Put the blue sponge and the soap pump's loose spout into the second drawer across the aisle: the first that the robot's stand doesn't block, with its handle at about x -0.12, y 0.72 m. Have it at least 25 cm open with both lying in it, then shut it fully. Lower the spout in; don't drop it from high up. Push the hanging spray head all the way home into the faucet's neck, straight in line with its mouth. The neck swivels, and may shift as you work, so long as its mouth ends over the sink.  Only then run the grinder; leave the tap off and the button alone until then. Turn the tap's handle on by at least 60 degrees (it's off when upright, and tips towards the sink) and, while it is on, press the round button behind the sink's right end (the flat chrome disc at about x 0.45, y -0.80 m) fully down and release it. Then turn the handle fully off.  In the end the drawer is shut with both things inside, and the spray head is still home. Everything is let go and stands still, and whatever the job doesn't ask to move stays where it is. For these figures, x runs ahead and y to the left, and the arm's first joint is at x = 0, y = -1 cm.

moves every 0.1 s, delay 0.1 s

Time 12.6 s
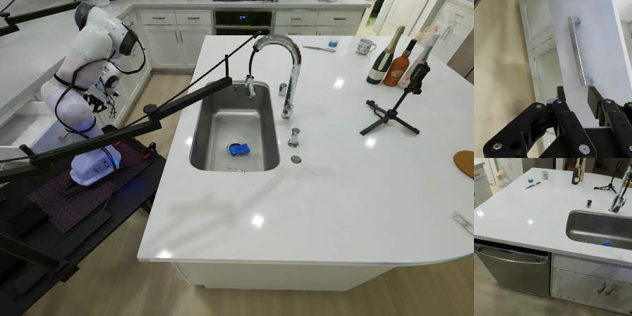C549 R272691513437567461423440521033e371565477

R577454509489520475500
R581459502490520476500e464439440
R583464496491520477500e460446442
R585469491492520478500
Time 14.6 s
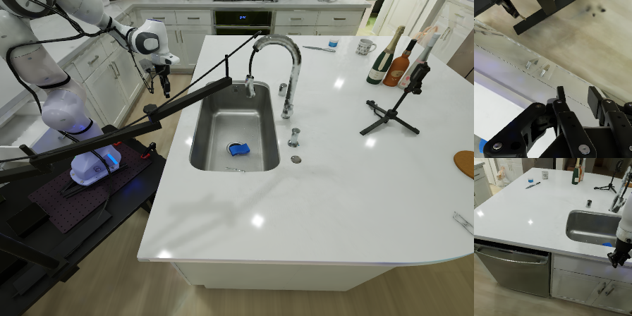C549 R405657502496599485454512588033e344530432

R580522465502506489500
R579529468502506490500
R579536471503506492500
R578544475504506493500
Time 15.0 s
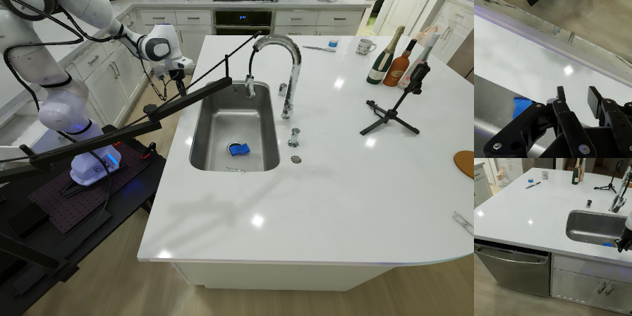C549 R431657490511599488463516591033e350530431

R579550479505506495500
R578558482505505496500
R578564485505505497500e586537504
R575572488506504498500e587545506
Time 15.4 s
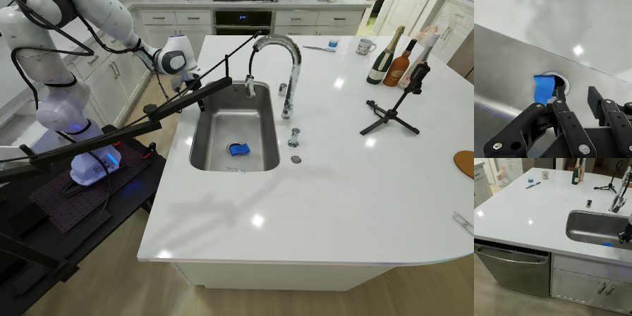C549 R455664480520597490470515594033e365534430

R573578490506504498500
R568586493505503499500
R565591494505502500500
R557591497505501501500
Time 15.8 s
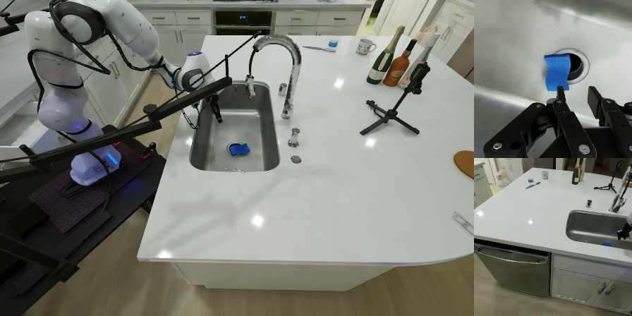C549 R478678474525597495476511596033e384544430

R549588500505501501500
R536576502504500502500
R525564504503499502500
R512549505502498502500
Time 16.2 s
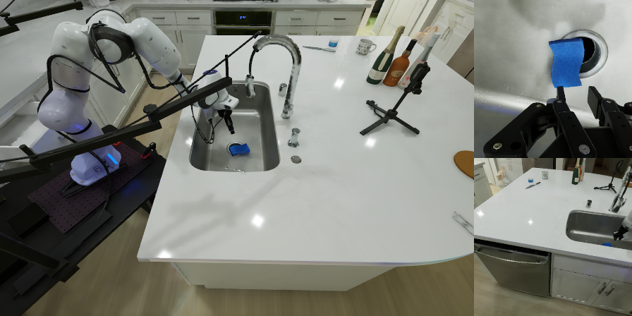C549 R493694472526597498479508597033e398557432

R504538505501498502500
R497532504501497503500
R494530503501497503500
R492530502501497503500
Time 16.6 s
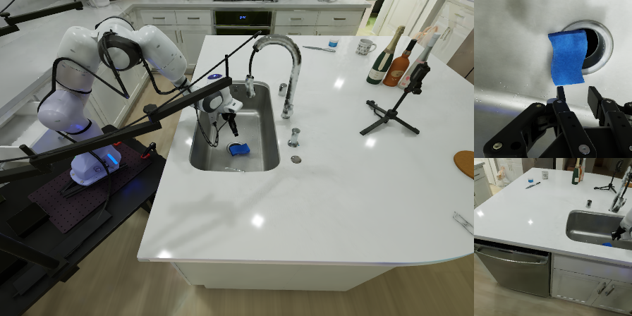C549 R497697472527596498479507598033e402562432

R490531502501497503500
R491529502501498503500
R493523503501499503500
R497513503
